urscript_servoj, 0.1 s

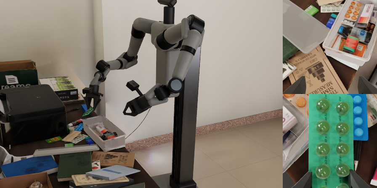R joints -9 32 -35 -120 -2 67 -33, 477 -43 99, 25 40 -88, 82 -57 -2, 33. L joints 3 122 -34 -107 72 -40 -50, 388 400 250, 46 -67 -58, -82 -57 0, 50. Torso joints 693. Base. Camera 788 1720 832, -31 -89 -34, -94 33 0
servoj([-0.1569, 0.5518, -0.6101, -2.0954, -0.0269, 1.1762, -0.5810]) # right
rq_move(162) # right
servoj([0.0472, 2.1248, -0.6012, -1.8661, 1.2597, -0.7047, -0.8654]) # left
rq_move(115) # left
set_torso([0.693])
set_base([0.000, 0.000, 0.0000])

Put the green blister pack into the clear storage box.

servoj([-0.2495, 0.5627, -0.6919, -2.0219, -0.0554, 1.0711, -0.6782]) # right
rq_move(174) # right
rq_move(114) # left
set_base([0.000, 0.000, -0.0002])
